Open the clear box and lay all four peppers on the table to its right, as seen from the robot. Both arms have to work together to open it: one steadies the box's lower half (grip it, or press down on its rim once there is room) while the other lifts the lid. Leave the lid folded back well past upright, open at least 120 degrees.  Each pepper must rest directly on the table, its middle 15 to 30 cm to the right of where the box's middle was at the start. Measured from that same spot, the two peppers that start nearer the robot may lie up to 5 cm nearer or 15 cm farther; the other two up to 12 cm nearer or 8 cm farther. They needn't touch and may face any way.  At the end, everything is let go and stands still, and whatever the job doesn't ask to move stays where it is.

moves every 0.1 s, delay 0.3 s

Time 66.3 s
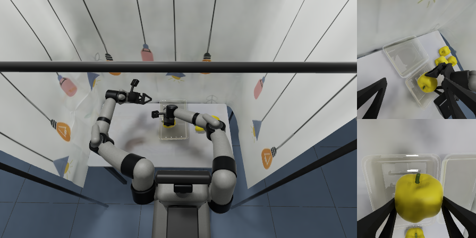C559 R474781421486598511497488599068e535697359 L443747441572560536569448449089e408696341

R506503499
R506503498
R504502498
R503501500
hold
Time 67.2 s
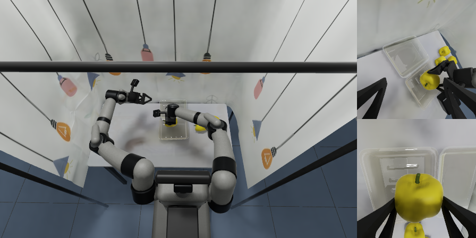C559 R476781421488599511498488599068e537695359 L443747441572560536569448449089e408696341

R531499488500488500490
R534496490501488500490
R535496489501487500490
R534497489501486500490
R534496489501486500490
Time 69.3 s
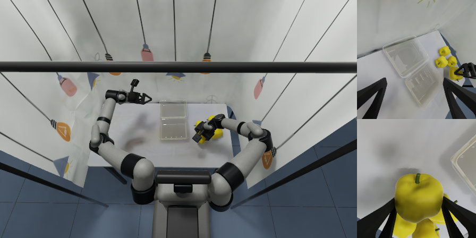C559 R530787394485599497426491566068e576681339 L443747441572560536569448449089e408696341

R495507501
R497505503
R497506503
R497508502
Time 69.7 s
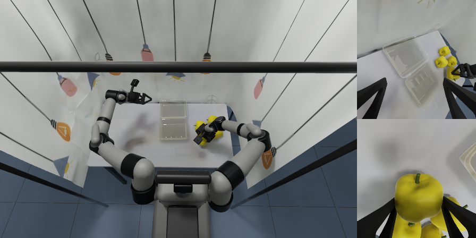C559 R532793393485599497426491567068e576684340 L443747441572560536569448449089e408696341

R496507502
R496507502
R497507502
R496504502
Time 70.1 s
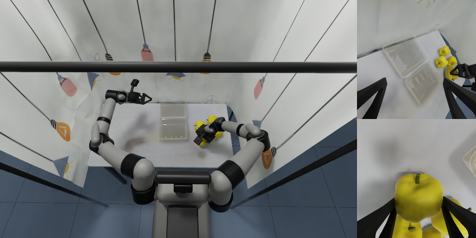C559 R532796393485599497426491566068e576686341 L443747441572560536569448449089e408696341

R497502503502499501515
R497500504502499501515
R497500503502500501514
R497500503
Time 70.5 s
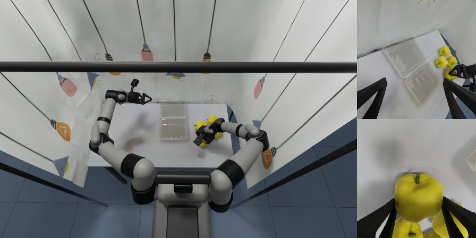C559 R532798393485599497426491566068e575687342 L443747441572560536569448449089e408696341

R497500503
R497499502
R498500501
hold
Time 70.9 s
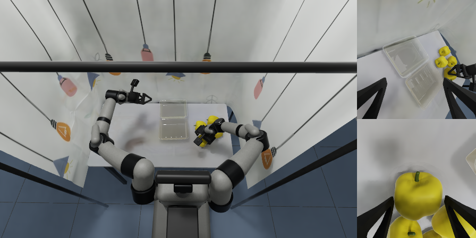C559 R531798393485599498426490566081e575687342 L443747441572560536569448449089e408696341

hold
R500489500
R501477499
R499467502500500500509
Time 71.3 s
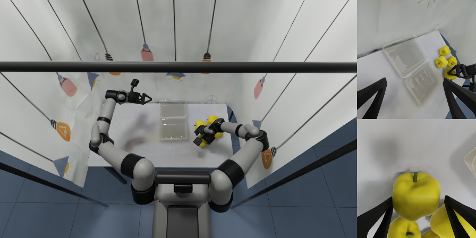C559 R531798394484599498426489566081e575687342 L443747441572560536569448449089e408696341

R502463507499501499509
R497465510499500499506
R491464514
R490468513
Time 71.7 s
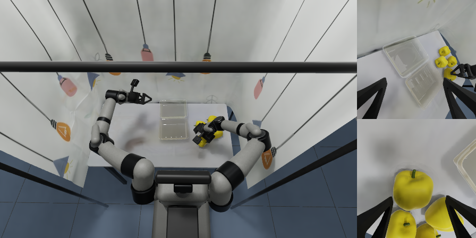C559 R530790394484599499425488565087e575682340 L443747441572560536569448449089e408696341

R492472511
R497484505
R499493502
R500498498
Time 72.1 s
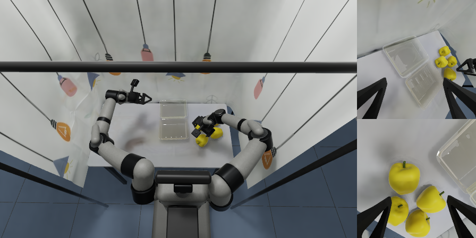C559 R527778399484599499426489566089e575677339 L443747441572560536569448449089e408696341

R500499498
R500499498
R500499498
hold
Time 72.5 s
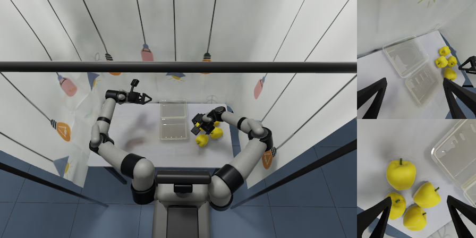C559 R526775401484599500426488566089e574676338 L443747441572560536569448449089e408696341

hold
hold
hold
hold
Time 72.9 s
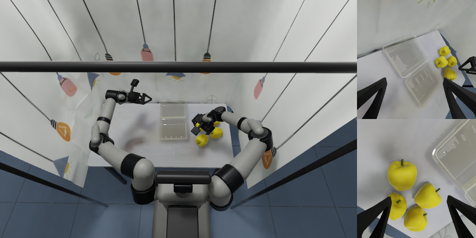C559 R527775400484599499425489566089e574676338 L443747441572560535569448449089e408696341

hold
hold
hold
hold
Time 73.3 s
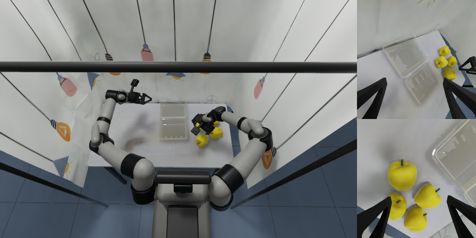C559 R526775400484599498425489566089e574676338 L443747441572560535569448449089e408696341

hold
hold
hold
hold
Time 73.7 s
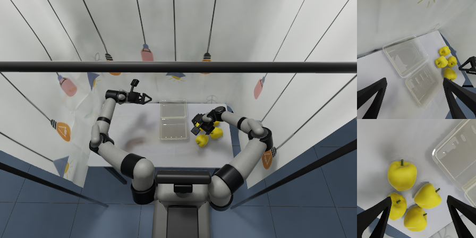C559 R526775400484599498425489566089e574676338 L443747441572560535569448449089e408696341

hold
hold
hold
hold
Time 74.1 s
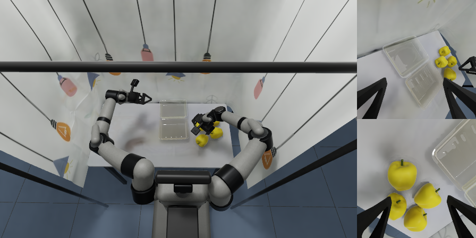C559 R526775400484599498425489566089e574676338 L443747441572560535569448449089e408696341

done
